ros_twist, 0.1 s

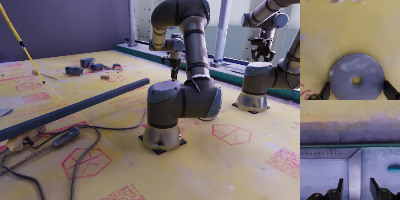R 155 -579 151, 0 0 -100, 100 6 0, 47. L 554 -224 1, 0 1 -100, 65 -76 -1, 87. Camera -581 729 477, 77 -51 -39, -55 -84 0

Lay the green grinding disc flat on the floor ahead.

right_twist: {linear: {x: 0.000, y: 0.000, z: 0.000}, angular: {x: 0.00, y: 0.00, z: 0.00}}
right_gripper: {position: 0.047}
left_twist: {linear: {x: -0.014, y: -0.012, z: 0.026}, angular: {x: 0.00, y: 0.00, z: 0.00}}
left_gripper: {position: 0.088}
